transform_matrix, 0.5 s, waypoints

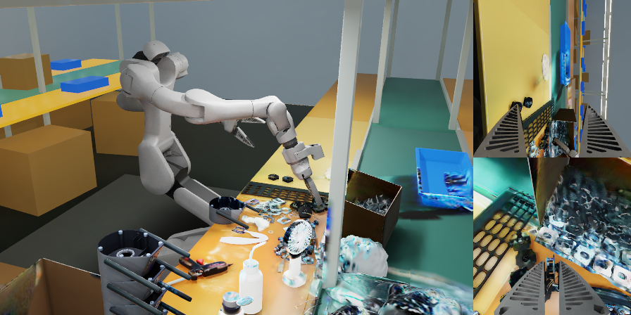R 716 -109 75, 44 8 -90, 46 -88 14, 25. L 362 263 192, 93 1 -38, 38 -1 93, 119. Camera 955 -1670 813, -32 88 -34, 94 34 0
right matrix: 0.773 0.461 0.435 0.716 0.474 -0.876 0.085 -0.109 0.420 0.141 -0.896 0.075; gripper: 0.025
left matrix: -0.004 0.378 0.926 0.362 1.000 -0.010 0.008 0.263 0.012 0.926 -0.378 0.192; gripper: 0.119

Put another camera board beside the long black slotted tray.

right matrix: 0.378 0.711 0.594 0.713 0.820 -0.555 0.142 0.019 0.430 0.433 -0.792 0.082; gripper: 0.011
